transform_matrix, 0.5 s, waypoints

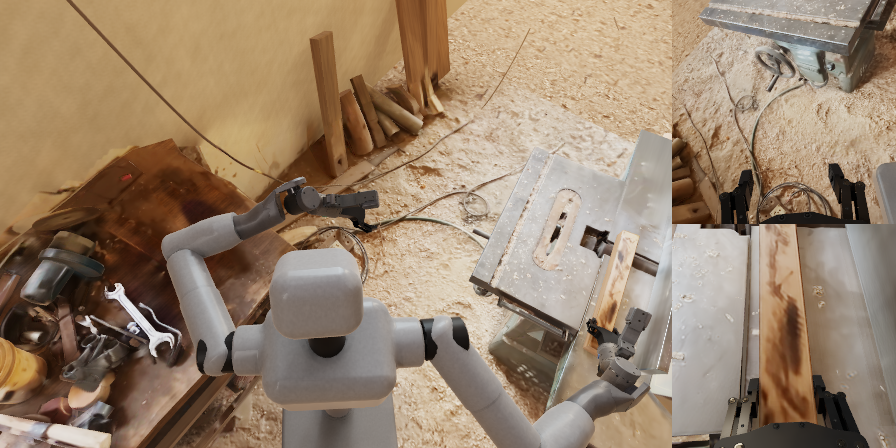R 82 -797 34, 62 -48 -62, -57 -82 5, 48. L 394 -135 228, 19 -75 -63, -95 1 -30, 72. Camera -184 -20 1183, 50 -1 -87, -5 -100 -2
right matrix: 0.536 -0.573 0.619 0.082 -0.324 -0.817 -0.476 -0.797 0.779 0.054 -0.624 0.034; gripper: 0.048
left matrix: -0.229 -0.954 0.192 0.394 -0.661 0.008 -0.750 -0.135 0.715 -0.299 -0.632 0.228; gripper: 0.072

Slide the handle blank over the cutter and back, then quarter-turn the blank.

right matrix: 0.546 -0.571 0.613 0.073 -0.311 -0.817 -0.485 -0.791 0.778 0.075 -0.624 0.035; gripper: 0.006
left matrix: -0.230 -0.954 0.192 0.394 -0.661 0.008 -0.750 -0.135 0.714 -0.299 -0.633 0.228
